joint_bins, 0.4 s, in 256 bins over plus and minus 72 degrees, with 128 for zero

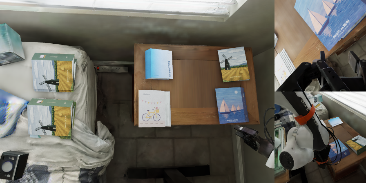R joints -53 31 8 -141 85 143 103, 357 -209 48, 51 40 -76, -58 -49 -65, 46. Camera 427 323 876, 15 -9 -98, -5 -100 8

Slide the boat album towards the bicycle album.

120 137 130 128 183 118 103 136
